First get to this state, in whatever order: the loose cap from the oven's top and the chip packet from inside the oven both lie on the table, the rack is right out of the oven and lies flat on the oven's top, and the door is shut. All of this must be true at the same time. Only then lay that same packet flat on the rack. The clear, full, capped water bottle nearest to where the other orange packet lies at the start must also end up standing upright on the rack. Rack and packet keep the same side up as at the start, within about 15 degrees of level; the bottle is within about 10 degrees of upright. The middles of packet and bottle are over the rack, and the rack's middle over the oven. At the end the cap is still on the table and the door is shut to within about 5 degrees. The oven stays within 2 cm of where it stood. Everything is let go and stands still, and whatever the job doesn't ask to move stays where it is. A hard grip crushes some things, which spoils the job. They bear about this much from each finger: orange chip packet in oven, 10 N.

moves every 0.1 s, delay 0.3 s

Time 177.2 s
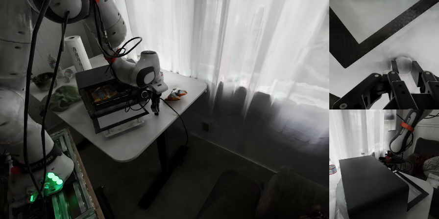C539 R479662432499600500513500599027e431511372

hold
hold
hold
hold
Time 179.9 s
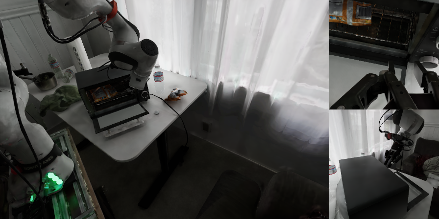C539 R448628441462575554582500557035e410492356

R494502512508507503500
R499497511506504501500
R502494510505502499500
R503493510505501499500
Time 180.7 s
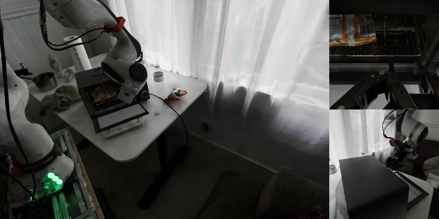C539 R442632443465566566589502545035e412493357

R501497504
R501498503
R501498502
hold
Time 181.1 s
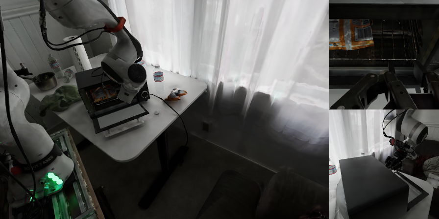C539 R442631445466564568589500545035e412493357

hold
hold
hold
hold
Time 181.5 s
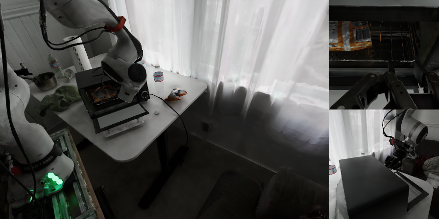C539 R443631445466564569589499545035e412493357

R494509510
R490516518
R487522523
R491522519
R493522517
R495520515
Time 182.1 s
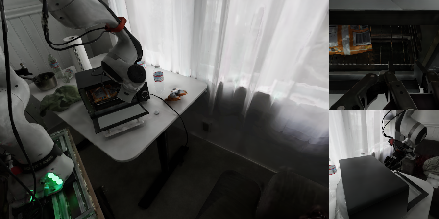C539 R440632449465563570590500544035e414495358

R496519514
R496517513498500498500
R497516511498500498500
R497515510497500498500
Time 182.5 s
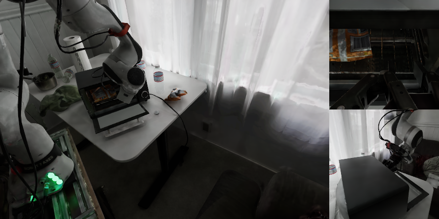C539 R438636453465562570589501545035e418497361

R498514509497500498500
R497514508498500498500
R497513508498500498500
R498512505498500497500
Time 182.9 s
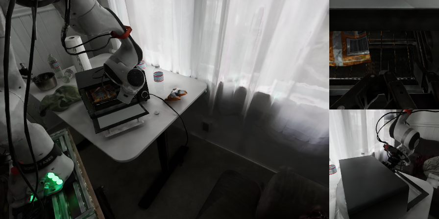C539 R437639456464562570589501545035e421499363

R500510503497500497500
R500508502497500497500
R500507501497500498500
R500507501497500498500
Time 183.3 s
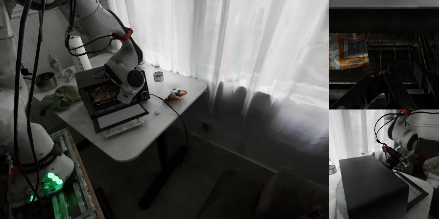C539 R436640458464562570589501545035e422501364

R500507500497500498500
R499506501
R499504501
R499502501
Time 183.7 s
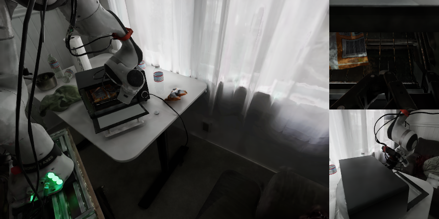C539 R436641458465563569589500545035e422501365

R499501502
R499501502
R498500502
R498500502
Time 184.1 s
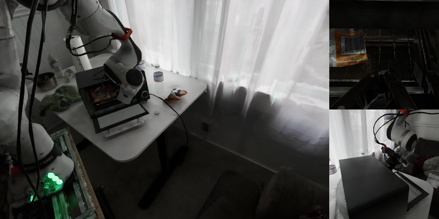C539 R436642457466565568589500545035e422501365

R498499502
R498499502
R498499502501500501465
R498499502501500501465
R497499502501499501468
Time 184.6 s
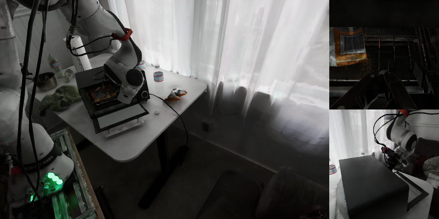C539 R436642457466565568590500545035e422501365

R497499501501499501474
R497499501501499501474
R497499501501499501474
R497499501
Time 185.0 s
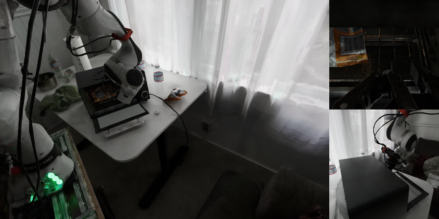C539 R437642458466565568590500544026e422501365

R497499501
R497499501
R497499501
R497499501
R497499501
R500499495
R503499489
R509499479
R514499469
R519499459
R523499451
R526499445
R527499442
R527498441
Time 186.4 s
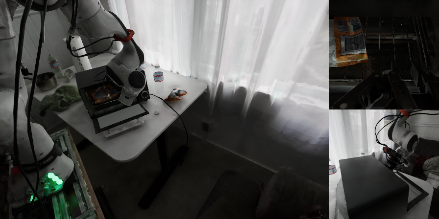C539 R439642454464563569589501545026e423501364

R527498442
R527497442
R526497443
R525496443
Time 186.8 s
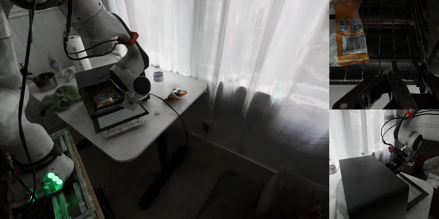C539 R444643443464563569589501546026e424500360

R524495444
R523493445
R522491447
R519489452
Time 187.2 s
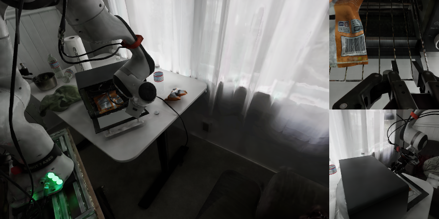C539 R451644432464564568589501545026e425500356

R515488458
R511487464
R504486473
R502486477
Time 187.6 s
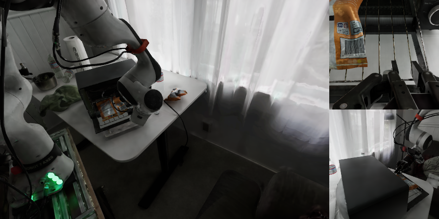C539 R457646420466565568590501544026e426500353

R501486479
R501486479
R501486479
R501486480
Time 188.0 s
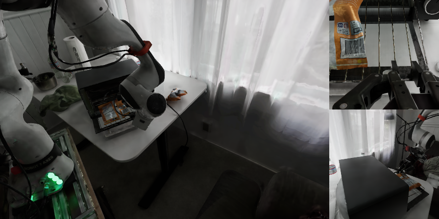C539 R460646415466565568590501544026e427499351

R501486480
R501486480
R499486483
R498486485
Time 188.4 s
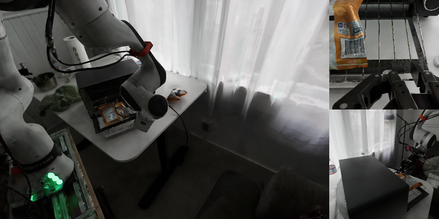C539 R461646412467566568590501544026e427499350

R496486487
R496486488
R496486489
R496486489
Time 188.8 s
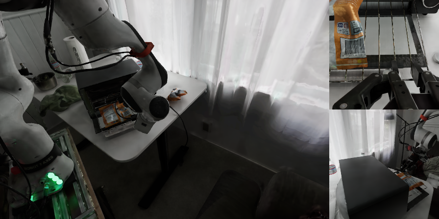C539 R462646411467565568590501544026e427499349

R497488489
R496492492
R495496495
R495499499
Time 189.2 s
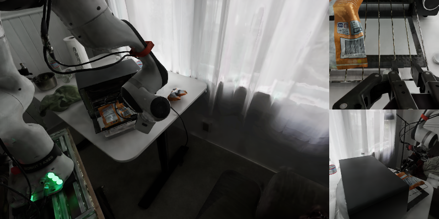C539 R462643409466564569589500545026e426499348

R496501501
R498502502
R500502502
R501501503
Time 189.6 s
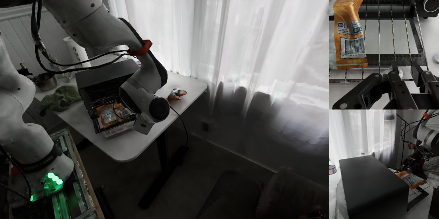C539 R461642407465564569589500545026e424497347

R501501502
R502502502
R502502501
R502502501
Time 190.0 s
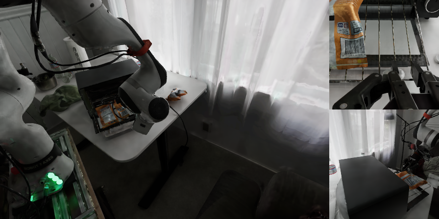C539 R461642407465564569589500545026e424497347

R502502501
R502502501
R502502501
R502502501
R502502501
R504479501
R505457501
R505435500
R503419499
R501413497
R498413495
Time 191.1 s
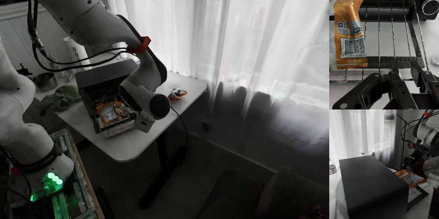C539 R463636409465564569589500546026e419495346

R491426502
R485438510
R478460522498501501490
R473478532
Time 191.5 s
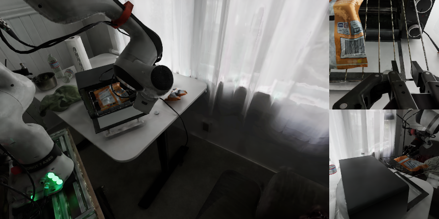C539 R466612410466564569589498546026e403489344

R471490536
R474497540
R478500540
R480500541499503500490
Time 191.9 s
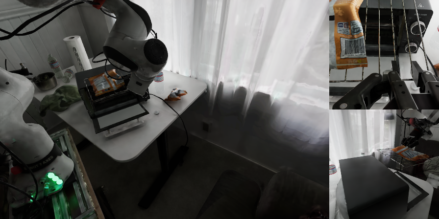C539 R460602419465565567588499547026e393487344

R487500529499503500490
R487500530499503500490
R488499533500503501490
R486499540500504501490
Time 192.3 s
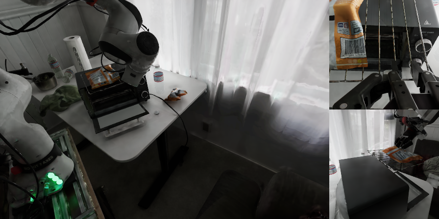C539 R454602431464566566588500548026e391487345

R491499532500503501490
R491500535500503501490
R491500539500503501490
R489500545500503501490
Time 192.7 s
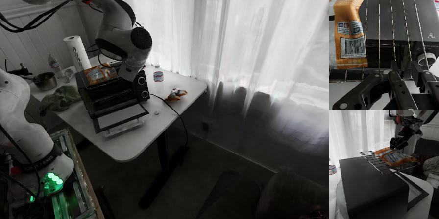C539 R448602440464566566588500548026e391487347

R492501536500503501490
R493502535500503501490
R495502533501503501490
R495502533501503502490
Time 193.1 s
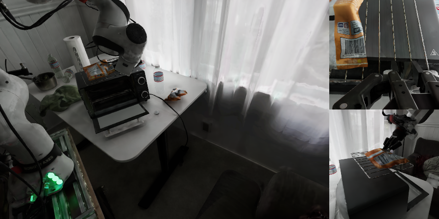C539 R444602451464567565587499549026e391487349

R495503531500503502490
R498507523500504502490
R502511516501504502490
R504513510501504502490
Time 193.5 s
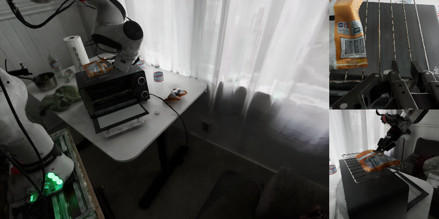C539 R441602458464568565587499549026e393488351

R505513508501503501490
R505512507
R504508508
R504508507
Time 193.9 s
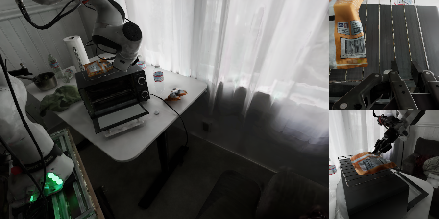C539 R440605461465568565588501547026e396488353

R504508507
R504507506
R504505506
R504503506
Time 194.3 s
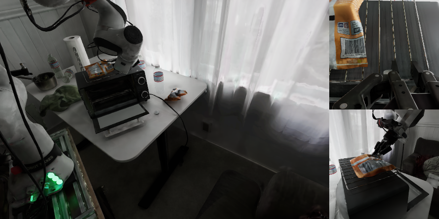C539 R440607461465568564588501547026e398489354

R504502506
R504501505
R503501504
R502501503
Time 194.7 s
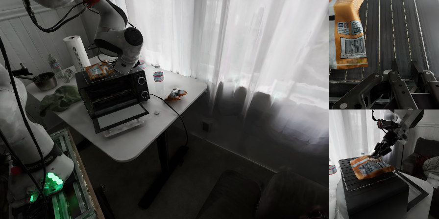C539 R440608462465568565588501547026e399489355

R501501502
hold
hold
hold
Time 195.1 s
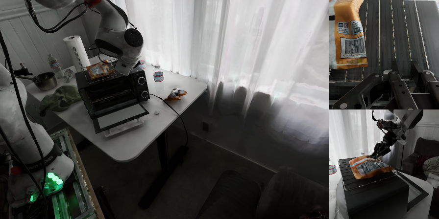C539 R441609463466567566589500546026e400489355

hold
R500499499500500500514
R500499499500500500509
R500499499500500500509
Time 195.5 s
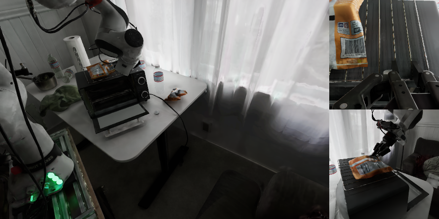C539 R441609463466567566589500546026e400490355

hold
hold
R499500498
R499500498
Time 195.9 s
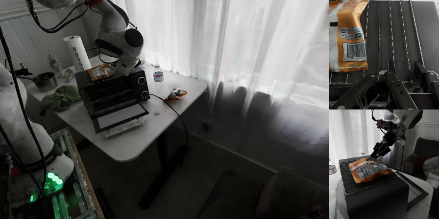C539 R441609463466567566589500546035e400489355

R499500498
R499500498
R499500498
R499501498
R503485492
R506470486
R505457484495500498500
R502449481490499496500
R488455485486494492500
R476464490485489490500
R462477497484481487500
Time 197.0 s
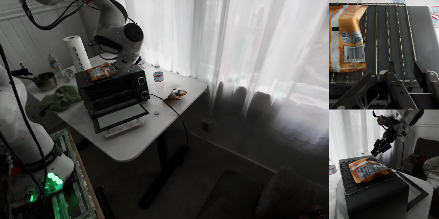C539 R443601462468569565589499546035e394488352

R453487501484474486500
R451493503485472485500
R454495504486471486500
R457495504487472486500
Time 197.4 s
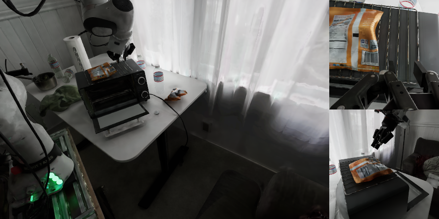C539 R434592461469581549579494560035e384487348

R459494504487472487500
R460494504487472487500
R460494505487472486500
R465495506488474488500
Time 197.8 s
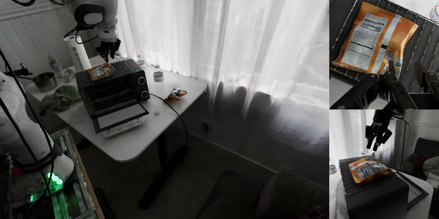C539 R419591463471591529557492582035e381487349

R469496506489477489500
R479497505491483492500
R487498504492487494500
R495499503494492497500
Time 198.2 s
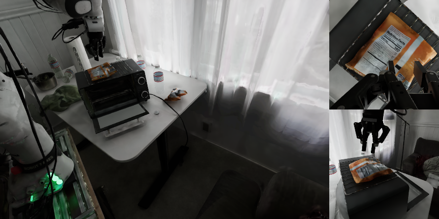C539 R406589464479597512531495595035e379487350

R501499502495496499500
R504500501496498500500
R505500500496499500500
R505499500496500500500
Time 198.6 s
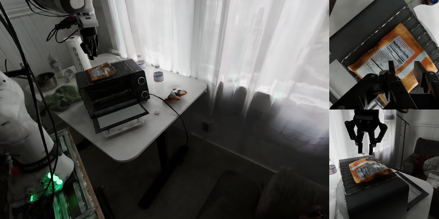C539 R401589465483598507520497598035e380487351

R505499500497500500500
R504498501
R503499500
R503500499
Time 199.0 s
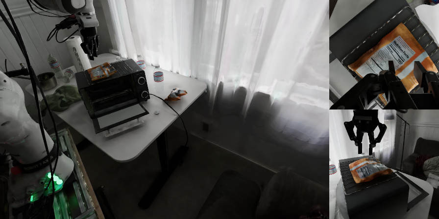C539 R402589465483598505519499598035e381487352

R502500499
R502500499
hold
hold
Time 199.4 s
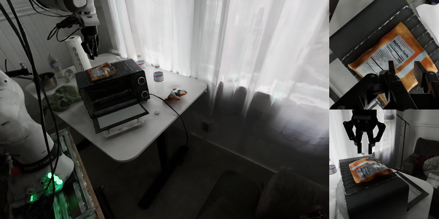C539 R402589466482598503519500598035e382487353

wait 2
R487505503500499500524
R473510507500499500524
R460515510500499500520
R465513510500499499512
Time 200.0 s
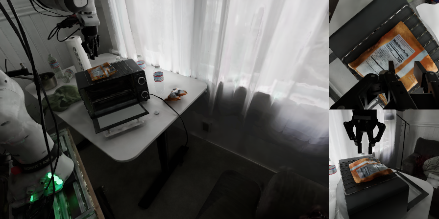C539 R402589466482598503520500598038e383487353

R465517513
R465520515
R468520515
R473531513503499500500
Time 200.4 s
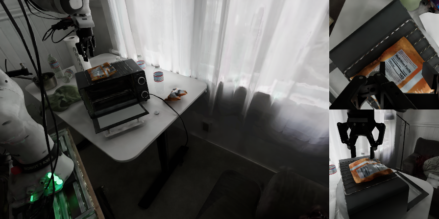C539 R393591467483598501518503598059e383488355

R480540510503499500500
R489547507
R495549505
R509536503503504501500
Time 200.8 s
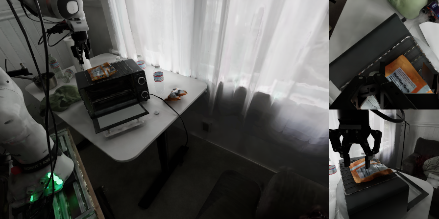C539 R385597470483599501518502598059e386489358

R520523501503507501500
R530511502503514500500
R535505504503519499500
R534503503503522499500
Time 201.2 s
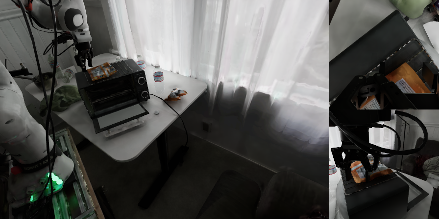C539 R387608470482598501520503598059e391490362

R529503502503522499500
R522503501503518499500
R517503498503514499500
R513503496503511499500
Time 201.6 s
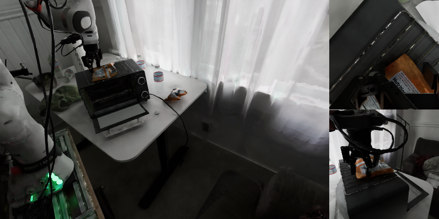C539 R398609470483598504539503592059e394490362

R511502494503508499500
R510502494503507499500
R509501494503506499500
R508501494503506499500
